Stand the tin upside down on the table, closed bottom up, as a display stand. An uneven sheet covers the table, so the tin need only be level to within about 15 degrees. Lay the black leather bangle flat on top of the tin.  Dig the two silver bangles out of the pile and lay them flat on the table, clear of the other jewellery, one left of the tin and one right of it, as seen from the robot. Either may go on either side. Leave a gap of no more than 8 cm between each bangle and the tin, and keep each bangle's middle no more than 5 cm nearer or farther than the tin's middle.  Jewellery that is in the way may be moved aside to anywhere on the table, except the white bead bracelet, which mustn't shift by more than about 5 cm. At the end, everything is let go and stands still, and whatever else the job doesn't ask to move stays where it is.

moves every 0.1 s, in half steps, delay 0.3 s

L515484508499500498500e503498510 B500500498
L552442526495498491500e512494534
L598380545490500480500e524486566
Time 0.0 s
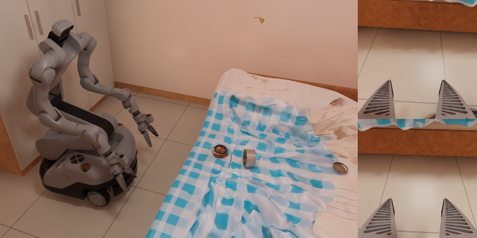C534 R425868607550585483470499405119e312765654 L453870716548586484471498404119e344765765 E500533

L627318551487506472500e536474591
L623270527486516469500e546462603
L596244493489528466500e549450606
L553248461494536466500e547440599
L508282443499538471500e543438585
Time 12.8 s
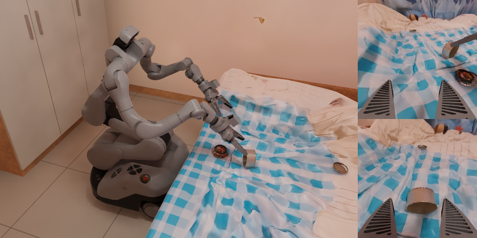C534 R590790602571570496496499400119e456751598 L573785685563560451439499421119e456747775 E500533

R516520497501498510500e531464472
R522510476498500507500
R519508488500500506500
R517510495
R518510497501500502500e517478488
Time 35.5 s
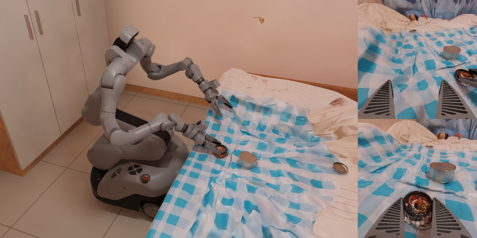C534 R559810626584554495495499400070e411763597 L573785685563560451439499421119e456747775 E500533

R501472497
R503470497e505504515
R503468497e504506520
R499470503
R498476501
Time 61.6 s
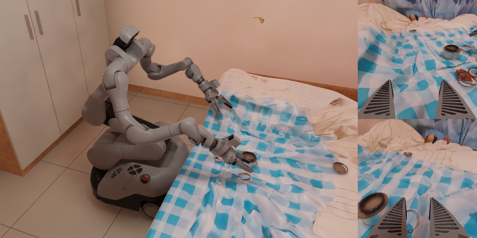C534 R589787561579562502504498400059e449751589 L573785685563560451439499421119e456747775 E500533

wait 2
R499500504e499500498
R498504515497498499500e492504500
R496512528494498500500e482510503
R496518549493498498500e473516508
R492522563491498497500e464522511
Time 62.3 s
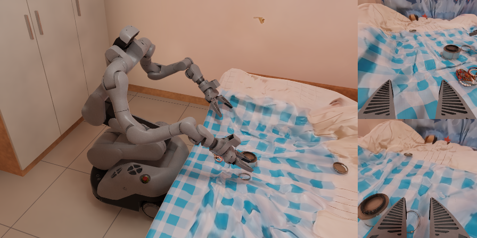C534 R589787562579561502503499400059e449752589 L573785685563560451439499421119e456747775 E500533

R485528580491498497500e454526514
R475528596492496496500e448526516
R465530605494496495500e442526516
R454532615e438526517
R443534620501500497500e436522518
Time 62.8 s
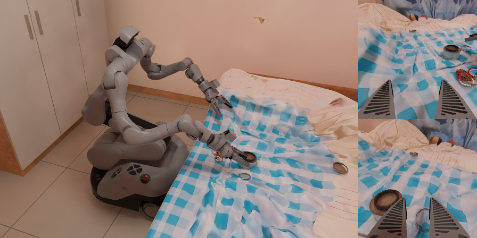C534 R587791578580559499505492400059e441756591 L573785685563560451439499421119e456747775 E500533

R433532621504500499500e434520518
R423530616505500503500e436516518
R418528609508500504500e440512514
R419524598508502504500e443510513
R423522582506502505500e449506511
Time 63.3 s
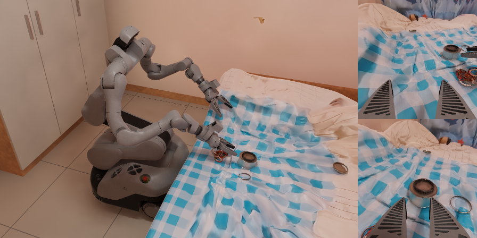C534 R574799608582558500505492400059e426762596 L573785685563560451439499421119e456747775 E500533

R433516567506500505500e459504509
R448512548506500505500e469502508
R468508531e483502505
R486504515e492500502
R495502506
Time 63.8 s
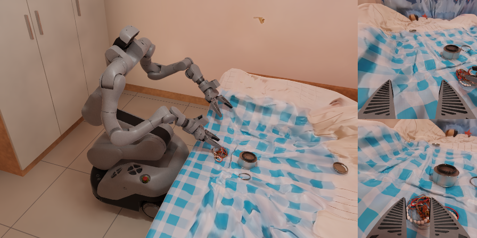C534 R556803629579561502504498400059e414764599 L573785685563560451439499421119e456747775 E500533

hold
hold
hold
hold
hold
hold
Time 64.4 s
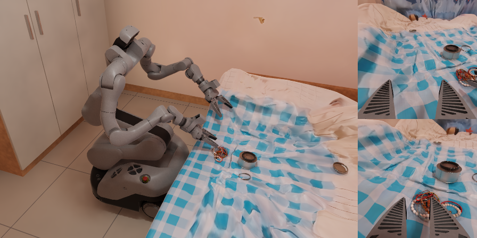C534 R553804632579561502504499400059e412764600 L573785685563560451439499421119e456747775 E500533

R500508500501500502460
R503514501501500502460
R504516501500500500473
R506510500
R507510496
R505510496
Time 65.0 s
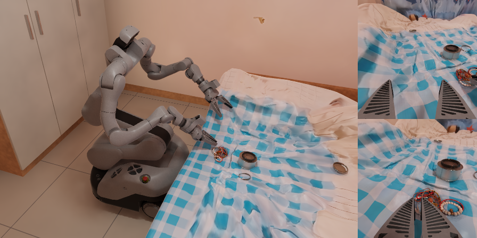C534 R553806632578562503504499400014e412764600 L573785685563560451439499421119e456747775 E500533

R505508496
R505508496
R507508496
R506506494
R505504494
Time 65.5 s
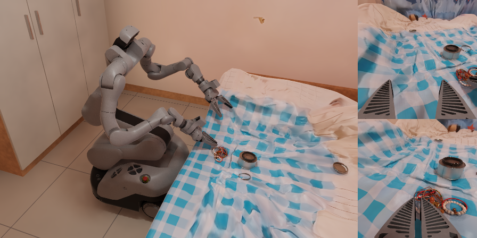C534 R553809633578562503504500400012e412764599 L573785685563560451439499421119e456747775 E500533

R505504496
R505506496
R505504496
R505504496
R505504496
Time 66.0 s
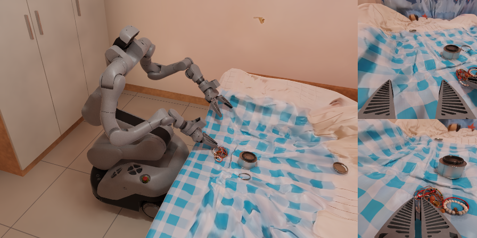C534 R554810633578562503504500400012e412764599 L573785685563560451439499421119e456747775 E500533

R505504496
R505504496
R505504496
R505504496
R505504496
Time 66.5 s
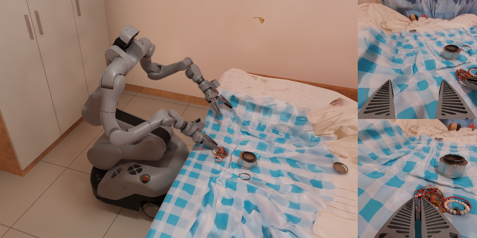C534 R554812633578562503504500400012e412764599 L573785685563560451439499421119e456747775 E500533

R505502496
R503500497
R503500497
R503500495
hold
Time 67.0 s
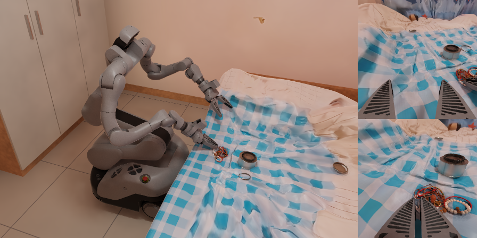C534 R554813633579562503504500400012e412764599 L573785685563560451439499421119e456747775 E500533

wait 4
R500500500500500500495
R500500500500500500495
R500500500500500500495
hold
hold
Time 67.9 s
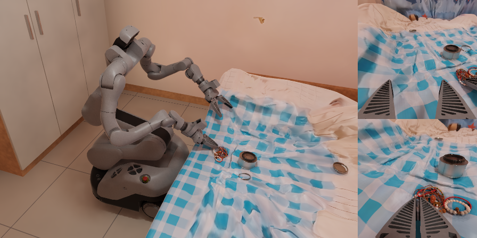C534 R555813632579562503504499400005e412764599 L573785685563560451439499421119e456747775 E500533

hold
hold
R501492497513500509506
R503482495526500517500
R501476504531500520500
R498474515534500521500
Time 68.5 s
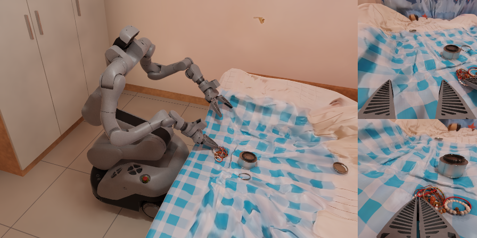C534 R555813632578563504504501400002e413764600 L573785685563560451439499421119e456747775 E500533

R491478519526500517500
R489480524521498512500
R489486524518498511500e523496493
R490488522511500507500e512496486
R491490518
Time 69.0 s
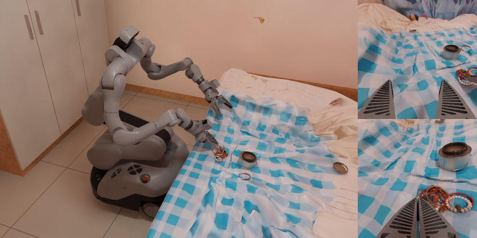C534 R554807633567572520501526404002e422764602 L573785685563560451439499421119e456747775 E500533

R488490523505500503500
R489490520505500503500
R490494516500500500500e491498484
R488492521499498496500e483498478
R491492513
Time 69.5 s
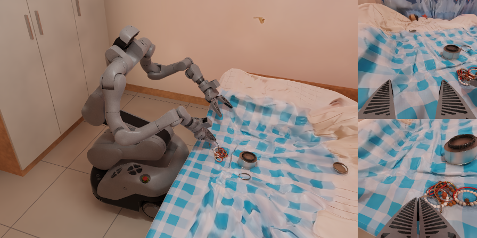C534 R551805638563573526500533406002e425764601 L573785685563560451439499421119e456747775 E500533

R490494514497500497500
R490496514
R488490516490498486500
R488486516478496475500
R483486520475494474500
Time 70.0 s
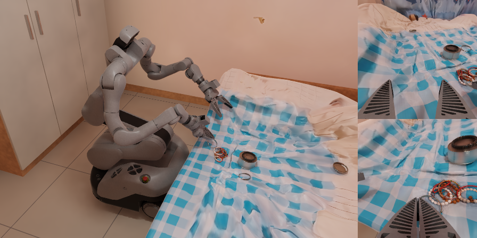C534 R549803641564572525501532405002e421764600 L573785685563560451439499421119e456747775 E500533

R485484513477494474500
R486484510477494474500
R486486510475496474500
R490492507487498485500
R495496504
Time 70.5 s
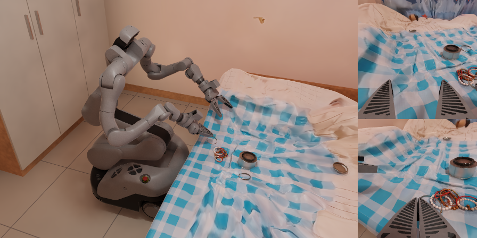C534 R547800644578561514510510401001e410763597 L573785685563560451439499421119e456747775 E500533

hold
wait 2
R508500500e504500501
R532508496502502499500e521504506
R566516490503504497500e541508512
R595516490505504494500e562508519
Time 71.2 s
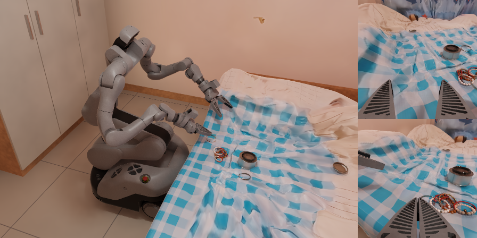C534 R546799645583555510512501401001e406762595 L573785685563560451439499421119e456747775 E500533

R617514487506504494500e578506522
R632508488508504491500e590502527
R637500491505502490500e597496529
R637492496505500490500e599490528
R630484500505500490500e595484529
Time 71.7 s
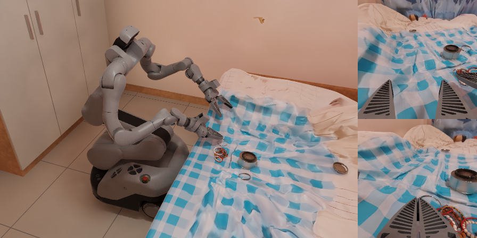C534 R566804642585552510509504401001e418763598 L573785685563560451439499421119e456747775 E500533

R614480505503498491500e586480528
R595476508501496491500e574478523
R572478509500498494500e556480518
R544482507e535486512
R519488507e514494506
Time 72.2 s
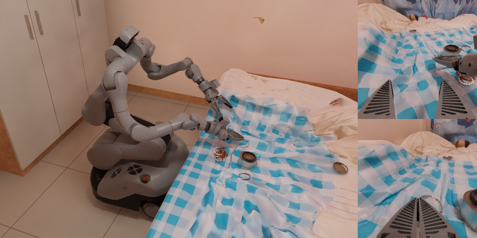C534 R596803641588545512510508401001e439761605 L573785685563560451439499421119e456747775 E500533

R506496506
R501500504
R501498504
R501498504
R501498504
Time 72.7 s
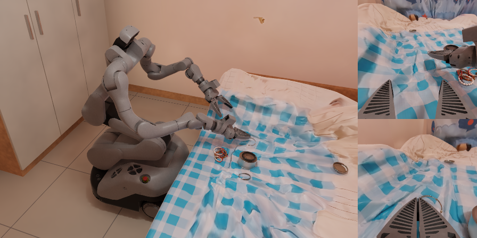C534 R604801641589543513510507401001e446758607 L573785685563560451439499421119e456747775 E500533

hold
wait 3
R500504500499498498500
R500508500
R499512496499502498500
R497512497
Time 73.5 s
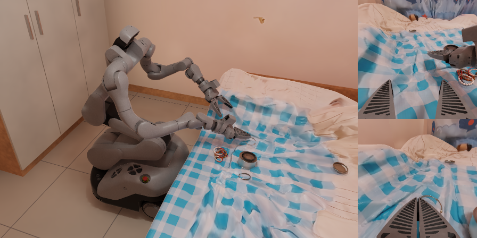C534 R604801642589543513511507401001e446758607 L573785685563560451439499421119e456747775 E500533

R496514501
R497512499
R498510501499500498500
R498510501
R496512501
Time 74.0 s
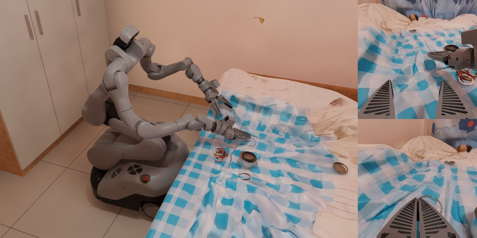C534 R604802642590542513511507401001e446759608 L573785685563560451439499421119e456747775 E500533

R498510501
R496510501
R496508501
R496508501499500498500
R498510501
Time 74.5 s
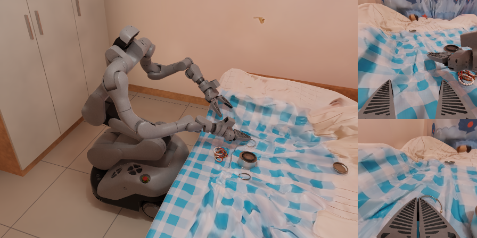C534 R604804642590541513511506401001e445759608 L573785685563560451439499421119e456747775 E500533

R498512501
R498510501
R497508503
R497504503
R498504501
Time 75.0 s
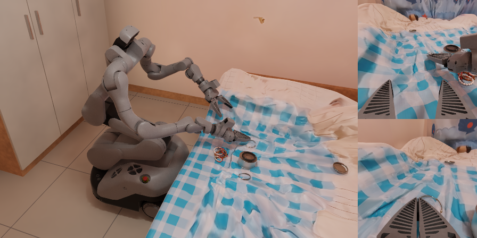C534 R604805642591540512511506401001e445759609 L573785685563560451439499421119e456747775 E500533

R498504501
R498504501
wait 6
R500498500500502500540
R500496500500502500540
R499486498500500500540
R497478499500500500540
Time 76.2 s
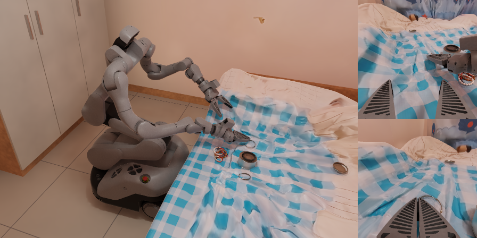C534 R604806642591540512511506401009e445759609 L573785685563560451439499421119e456747775 E500533

R494476494500502500540
R489476493500502500540
R487476491500500500539
R485476492501500502524
R485478492501502502509
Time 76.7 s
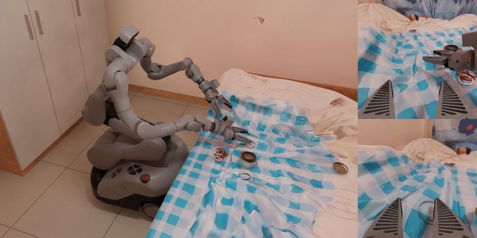C534 R603801643591539512511505401088e444759608 L573785685563560451439499421119e456747775 E500533

R486476494
R486478494
R486476494
R486476494
R490488495
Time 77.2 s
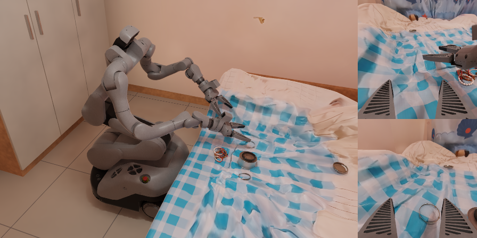C534 R600795642591539512511506401118e442760605 L573785685563560451439499421119e456747775 E500533

R496498495
R498502494
R498500494
R498500494
R500502494
